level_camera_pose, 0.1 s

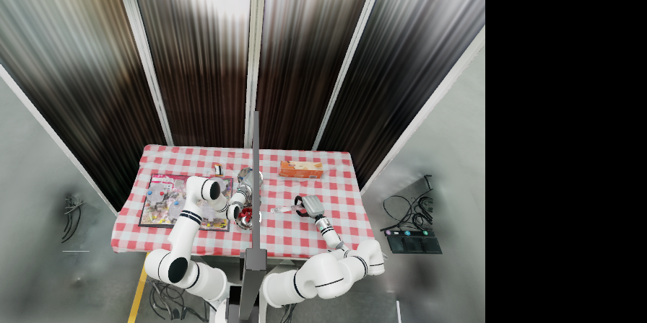R 289 1278 590, -73 67 12, -20 -38 91, 24, tips -22 100 110, -39 120 136, -35 88 77, -47 85 61, -66 89 51. L 70 1242 660, 0 100 -2, 61 1 79, 93, tips 9 76 135, 22 155 141, 29 86 94, 42 85 73, 60 88 60. Camera 1352, 2 83 56, 100 -2 0
R572819398427567512480462591024t500500500i500500500m500500500r500500500l500500500 L518810415500600498561501579093t500500500i500500500m500500500r500500500l500500500

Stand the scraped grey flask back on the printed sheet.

R572819398427567512480462590000 L518809416501600500561500579068
